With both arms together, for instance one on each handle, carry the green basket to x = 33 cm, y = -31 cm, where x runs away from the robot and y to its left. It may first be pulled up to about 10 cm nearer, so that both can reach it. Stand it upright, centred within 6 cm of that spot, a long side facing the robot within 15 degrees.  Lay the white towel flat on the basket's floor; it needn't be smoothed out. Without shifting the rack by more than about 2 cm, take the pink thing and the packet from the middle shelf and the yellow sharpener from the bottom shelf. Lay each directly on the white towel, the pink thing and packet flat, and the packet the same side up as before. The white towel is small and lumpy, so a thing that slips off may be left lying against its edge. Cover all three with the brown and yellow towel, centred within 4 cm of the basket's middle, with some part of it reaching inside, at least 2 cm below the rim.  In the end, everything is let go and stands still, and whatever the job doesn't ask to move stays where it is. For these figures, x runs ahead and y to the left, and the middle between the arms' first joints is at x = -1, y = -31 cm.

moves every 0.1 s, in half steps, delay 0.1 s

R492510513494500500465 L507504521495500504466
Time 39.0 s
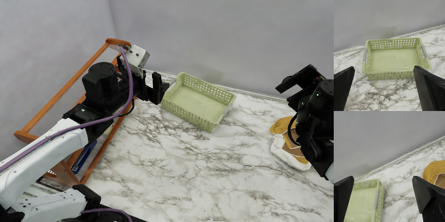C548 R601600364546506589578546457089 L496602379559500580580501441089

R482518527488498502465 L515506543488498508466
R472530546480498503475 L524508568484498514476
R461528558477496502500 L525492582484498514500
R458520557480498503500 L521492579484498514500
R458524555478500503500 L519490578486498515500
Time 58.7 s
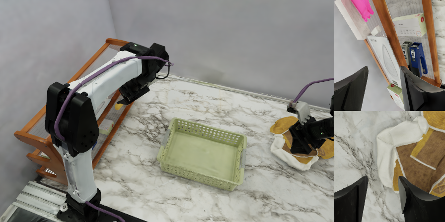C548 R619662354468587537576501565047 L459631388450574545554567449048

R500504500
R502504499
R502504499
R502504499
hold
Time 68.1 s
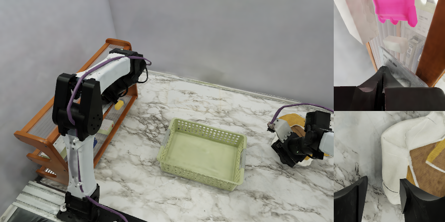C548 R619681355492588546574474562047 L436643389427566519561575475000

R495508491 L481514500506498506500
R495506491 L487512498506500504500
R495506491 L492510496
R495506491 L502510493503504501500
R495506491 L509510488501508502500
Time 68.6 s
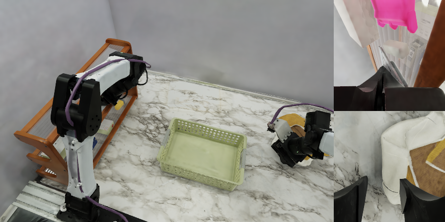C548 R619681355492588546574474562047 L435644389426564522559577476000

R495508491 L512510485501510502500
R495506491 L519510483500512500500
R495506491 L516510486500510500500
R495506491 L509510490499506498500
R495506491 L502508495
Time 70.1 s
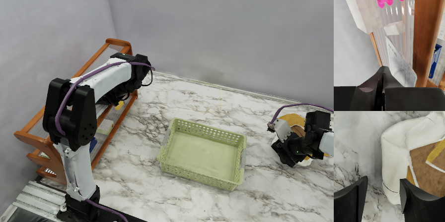C548 R619681355492588546574474562047 L440639387429562532554578469000

R494508489 L538462482505496507500
R495506491 L542466481501496504500
R495506491 L541474477498498505500
R495506491 L529484479495498504500
R494508489 L527494480490506495500
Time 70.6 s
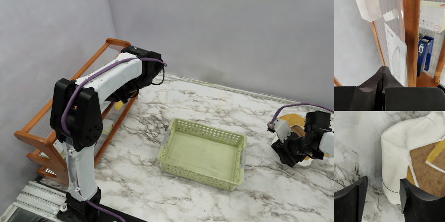C548 R619681355492588546574474562047 L451631385431562537554578469000

R495506491 L524502483487510486500
R495506491 L521508486488510483500
R495506491 L521502488486514479500
R495506491 L519496489490516478500
R495506491 L519494489490516478500
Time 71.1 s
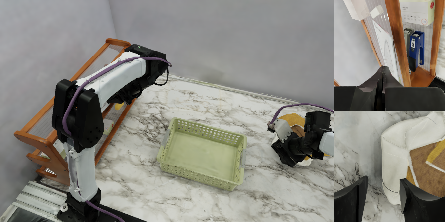C548 R619681355492588546574474562047 L455632382438571535558571459000

R494508489 L523494492493516479500
R495506491 L523500494493516479500
R495506491 L526502495493518479500
R494506489 L521500499495514480500
R495506491 L515500499499510485500
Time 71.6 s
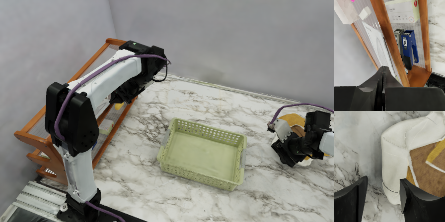C548 R619681355492588547574474562047 L458632380450579535561561450000

R494506489 L509500501501506491500
R495506491 L505502502501502496500
R494508489 L503502503
R494506489
R495506491
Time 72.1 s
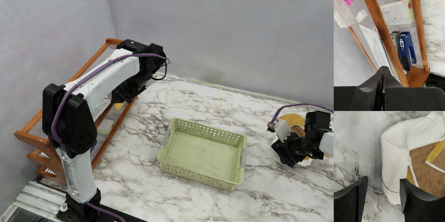C548 R619681355492588547574474562047 L459631380453581536562559449000

R495506491
R495506491
R494506489
R495506491
R495506491
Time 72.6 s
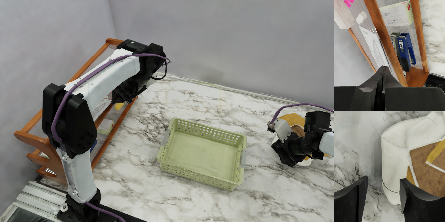C548 R619681355492588547574474562047 L459632381454581536562559449000

R494506489
R495506491
R494506489495498504460 L496518499498494501540
R494506489495498504460 L494534502496488501540
R491508486495498504463 L491552503494482500540
R488512479489498506490 L491568503492476501540
R490510478491498505491 L482576508490472501540
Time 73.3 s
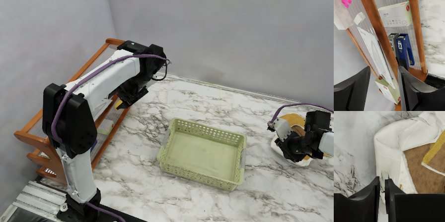C548 R620681357493587549574472561009 L459634381453581535564559451055

R492508482491498505491 L472580512488468502533
R492488482493498505491 L459562516488470502511
R492470482493498505491 L449544518490472501506
R485444476489494510491 L443532520491474503500
R481418469486490515491 L442524522492478503500
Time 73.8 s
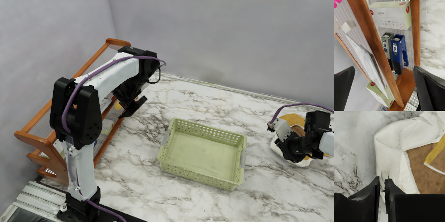C548 R619681355490589545575476562009 L452643383448582522571557458088

R476396468485488522491 L443520526492480503500
R479378476492486524491 L443518526492480501500
R478362493501494521491 L457518522491486499500
R480358497508502518491 L471520514489492498500
R483372500511506513491 L485520505489498498500
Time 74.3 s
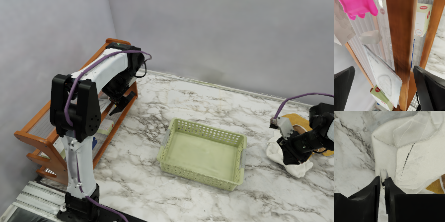C548 R611672345473593526574502568009 L443645387446583515576556466088

R482372508517522505491 L494528502485502495500
R483372519525538498491 L496534499484504491500
R482372527529550492491 L496542499482504490500
R482372532530554488491 L497546497482504490500
R483382531527558486491 L504540492478508486500
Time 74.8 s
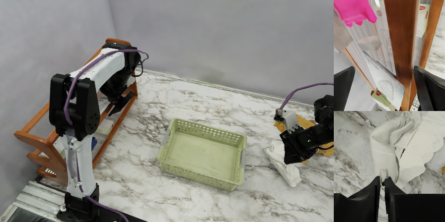C548 R604658340472592526584511553009 L442647388451586513578550463088

R488392527525560487491 L508534487476512485500
R491394529524564485491 L513524483474516481500
R493388528526564484491 L518516479473520478500
R492382530530564483491 L521510476472524476500
R493376534532564482491 L520502474472524474500
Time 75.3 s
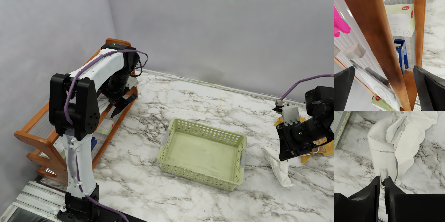C548 R597651337484595527597509523009 L445650387462592509578538451088

R503386539535550484491 L514498478478518480500
R505388539537546485491 L514492478480516479500
R508394535536542487491 L514488480483514483500
R507396533535540486491 L514486480483514483500
R509398537538532487491 L510486482487510486500
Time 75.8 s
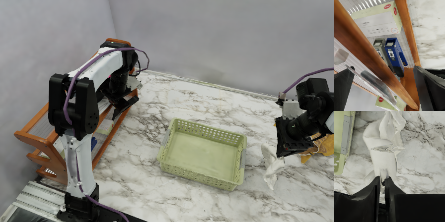C548 R593645337495596528600505501009 L448650385471596505576526440088

R507400538538530487491 L512484481485512482500
R506400536538532487491 L515480478482516479500
R509404537538526489491 L517478477481516477500
R514412540538518489491 L519480476481516477500
R518422538538512489491 L515488476483512483500
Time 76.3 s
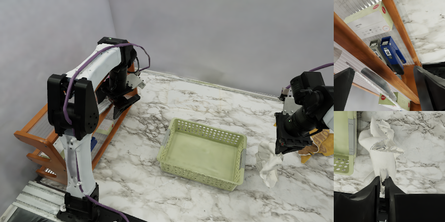C548 R591640336501596527599502487009 L451647384480598502572516432088

R520424540538508489491 L510492480487508486500
R519422542541506490491 L507496483488504491500
R517422543541504490491 L505496483491502493500
R516426541539504491491 L504496486491500493500
R513442538532502493491 L504496486491500493500
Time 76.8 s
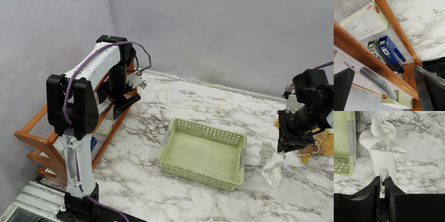C548 R592636337505595532599501484009 L452646383484599499569510428088

R509470531520502495491 L502496489494498494500
R503498522508500499491 L501500491495498498500
R503512514 L500502494
R500514506
R499516503
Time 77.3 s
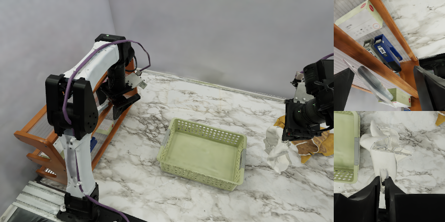C548 R593628341508589545599500483009 L452645381487599496569506428088

R499516498494500500491
R499516498494500500491
R499516496494500500491
R499512496
R500506494
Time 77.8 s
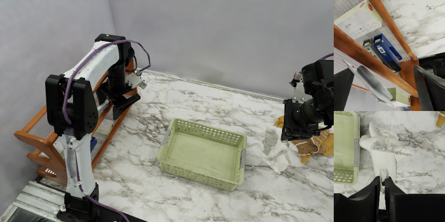C548 R593630342508590544599500483009 L452645381487599496569506428088

R499502496
hold
hold
hold
hold
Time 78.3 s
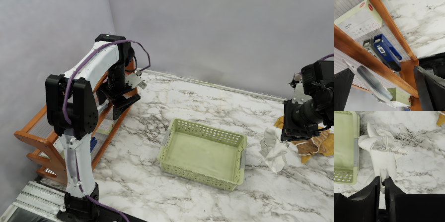C548 R593630342508590544599500483009 L452645381487599496569506428088

hold
hold
hold
hold
hold
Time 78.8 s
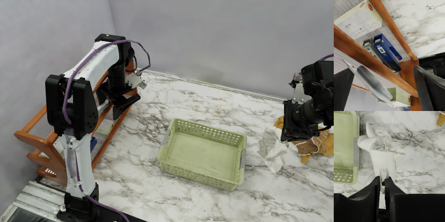C548 R593630341508590543599500483009 L452645381487599496569506428088

hold
hold
hold
hold
R478504503 L501500502500500500465
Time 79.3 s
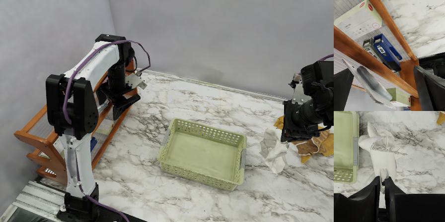C548 R593630341508590543598500483009 L452646381487599495569506428088

R455506505503498501491 L501500502500500500465
R429510508 L503500501499500498475
R415512511506498500491 L509504495496500495500
R413508518508502499491 L509504495498500494500
R443504518510504499491 L509502495
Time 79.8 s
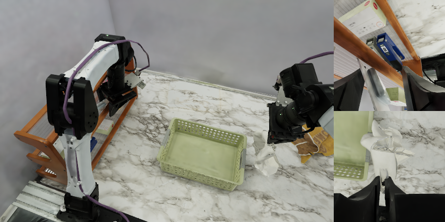C548 R579633340506591542599499488009 L451645382485599497570508429054

R447506523511506500491 L507500495
R443506526510508499491 L504500494
R427510528510506499491 L504500494
R411518531509504497491 L505500496
R415518536511504496491 L505500496
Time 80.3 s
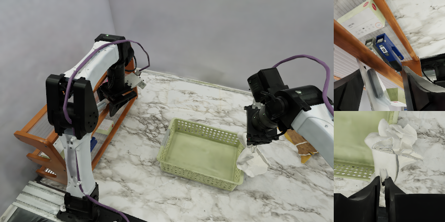C548 R565637341507591542599497489009 L451646382486599496570507429054

R427510540514508497491 L502500495
R429510546515508495491 L502500495
R430512548515508495491 L503500497
R436512548513508495491 L503500497
R437518545511506494491 L503500497
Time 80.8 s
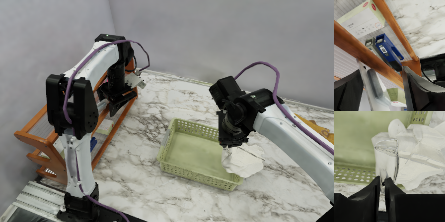C548 R551644345511590542599492489009 L451646382486599496570507429054

R437522545510508492491 L501500497
R447516542510506492491 L501500497
R445524536507506491491
R448528533507506489491
R462518530507506491491
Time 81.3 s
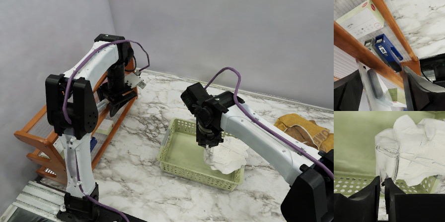C548 R539653350516589542599487489009 L451646381487599496570507429054

R458526525505504490491
R460530525504504486491
R471518525505506490491
R469528521502504489491
R474534516502504487491
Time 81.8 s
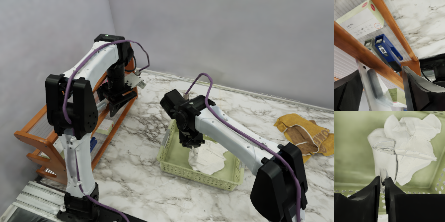C548 R528662354522588542598482489009 L451646381487599496570507429054

R471534521504504486491
R472542518502504487491
R486526509502504489491
R494520508503504490491
R500512511504504492491
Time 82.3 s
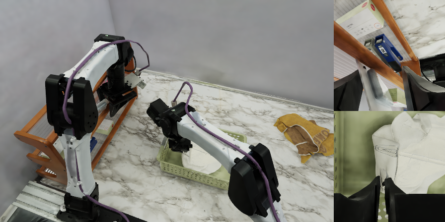C548 R521672356527588540596476488009 L451646381487599496570507429054

R499510515504504492491
R500508513504502492491
R501508508504502492491
R502502506504500492491
R501502510504502494491
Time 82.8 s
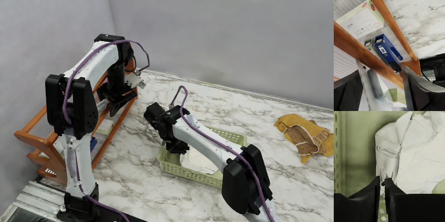C548 R520676357529587540596474488009 L451646381487599496570507429054

R500504511504502494491
R500506511504502494491
R499504509504500494491
R501500508
R503496508
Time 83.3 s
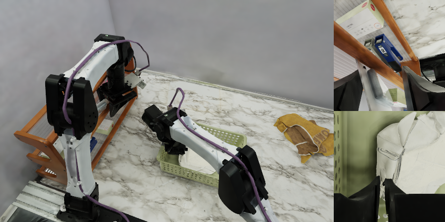C548 R519678357530586540595473487009 L451646381487599496570507429054

R503496508
R503496508
R503496508
R503496508
R503496508
R504496505
R503496503
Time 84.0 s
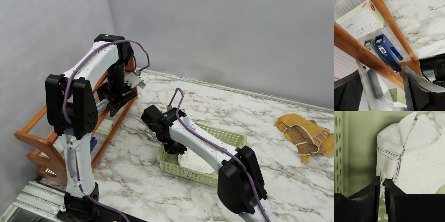C548 R519678358531586541595472487009 L451646381487599496570507429054

R503496501
R503496501
hold
hold
hold
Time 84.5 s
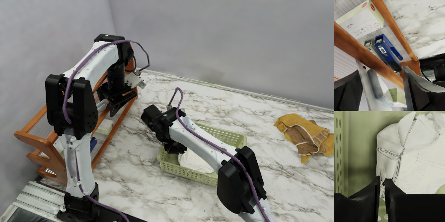C548 R519678358531585542595472487009 L451646381487599496570506429054

L499500498500500500535
L499500498500500500535
L496500501501500502525
L489496510505502509500
L488494513505502509500
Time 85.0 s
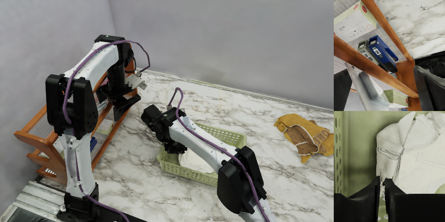C548 R519678358531585541595472487009 L453646380491599493570501429089

L488494513507500508500
L489494512507500508500
L488498513508496510500
L488500513508490512500
L488504513510484516500
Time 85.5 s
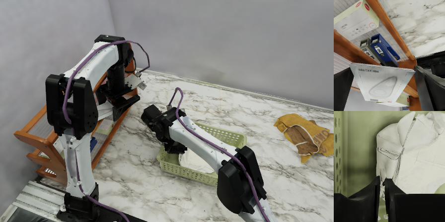C548 R520678358531585541595472487009 L452646380488599494570504429089

L489508512508478518500
L489512512508476518500
L491514512508476516500
L495516510504482511500
L497516510503488508500
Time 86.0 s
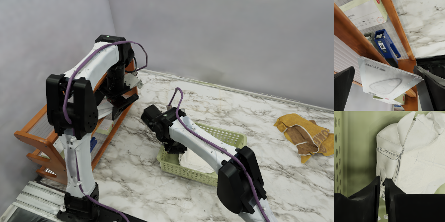C548 R520678358531585541595472487009 L449645381480598496577513437089

L501518508499494504500
L501518508
L503518508
L503518508
L503516508
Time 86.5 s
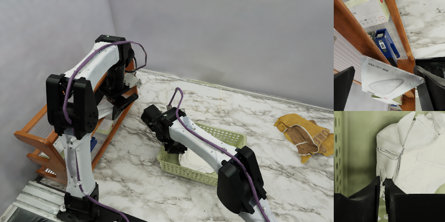C548 R520678358531585541595472487009 L449646381478598497578515440089

L502512506
L501506502
hold
hold
hold
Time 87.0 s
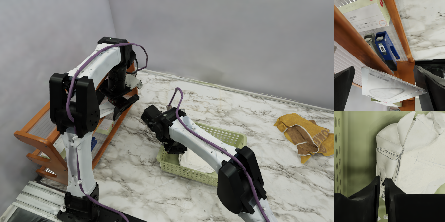C548 R520678358531585541595472487009 L449648382477597496579516440089

hold
L503496497499506498500
L506494498498512494500
L511490496495526487500
L515486495492536482500
L517484494493538479500
L517482494493536479500
L515482495496526482500
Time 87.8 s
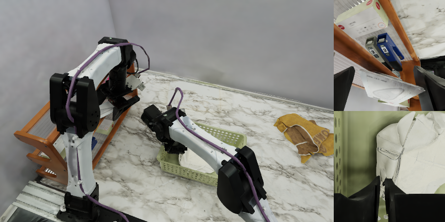C548 R520678358531585541595472487009 L450648382481598495571511431089

L513480495499518485500
L513480495502512487500
L513482495502508487500
L514482497504506486500
L514482497504504486500
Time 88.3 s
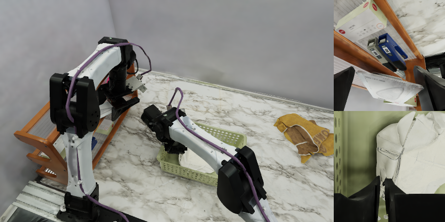C548 R520678358531585541595472487009 L451648382483598494566507425089

L511482496502504489500
L506484498504502494500
L500488500
L497494499
L496500499
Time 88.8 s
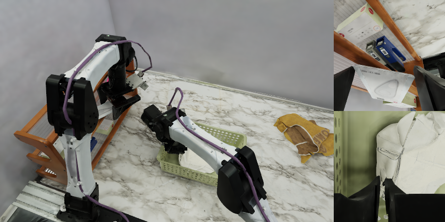C548 R520678358531585541595472487009 L453646382488599496564505424089

L496502499
L496502501
L496502501
L496502501
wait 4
L498502501498500501495
L498502501498500501495
L498502501498500501490
L500504500498500501490
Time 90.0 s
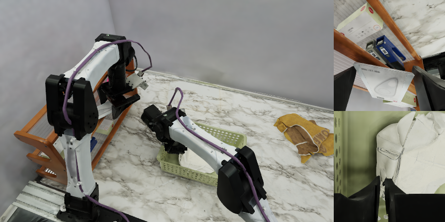C548 R520678358531585541595472487009 L453645382488599497564505424083

L500504500498500501490
L500504500498500501490
L500504500498500501490
L500504500498500501490
L500504500498500501490
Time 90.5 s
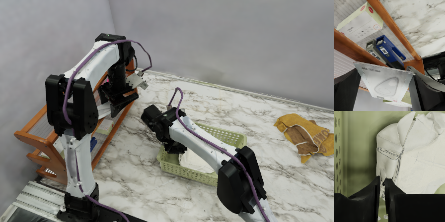C548 R520678358531585541595472487009 L452645381488599496564505424066

L500504500498500501490
L500504500500500500492
L500504500500500500495
L500504500500500500495
L500504500500500500505
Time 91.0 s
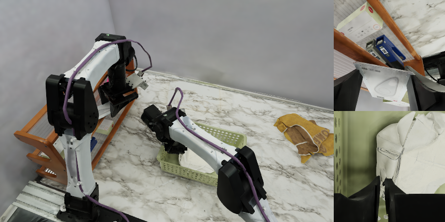C548 R520678358531585541595472487009 L452645381488599496564505424062

L500504500
hold
L500504500
L499504498
L499504498
L499504498
L499504498
L499504498
L499502498
L499502498
L499502498
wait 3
R500500500500500500527
R500500500500500500527
R500500500500500500525
hold
hold
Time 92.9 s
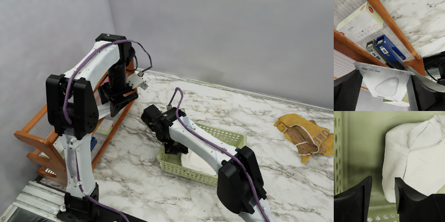C548 R520678358532585541595471487035 L452645381488599496564505424062

hold
hold
R500482500505500507500
R500462500510500511500
R500432500519500519500 L509494495502500499500
R497400503526500527500 L517484494504500501500
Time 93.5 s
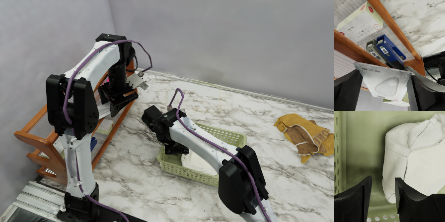C548 R520678357531585542595472487035 L452645381487599496564505423062

R493406509526500527500 L515484495
R496404514530500530500 L528478490510498503500
R506416511528500531500 L543472489515498505500
R514436504522500526500 L549468487517498505500
R534444518514496523500 L560464483520498503500
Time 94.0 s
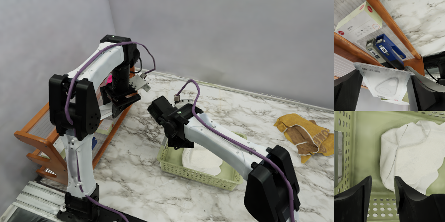C548 R522660356520581555598487484035 L457645380483598497562509422062

R551454537507494521500 L559458481522496503500
R570472543499492515500 L559452481525494504500
R580488542493490511500 L570452476525494500500
R576496535488486508500 L576454469525494498500
R568496531487482507500 L580456463523494494500
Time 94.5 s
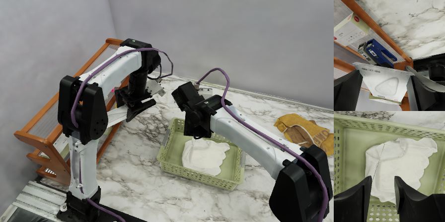C548 R536653364516581557598493483035 L470645375479598502561514422062

R543494521490482508500 L558458471521494493500
R545492520490482508500 L555464470516502490500
R550488523491482510500 L555470468511510490500
R565486528491482510500 L566476460509518488500
R552488522493486509500 L556476468508514487500
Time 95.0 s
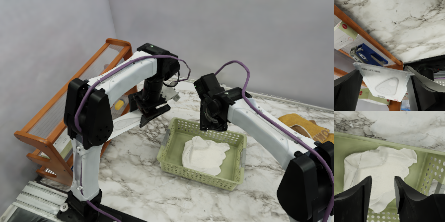C548 R549653369512584552599492490035 L482645369480598505556516419062

R555494519492486507500 L558480467505518485500
R552498516492482507500 L557482469505518483500
R560498519491480510500 L566486464502524482500
R548500517493484509500 L557482469504522482500
R557502518493486509500 L563484467503524480500
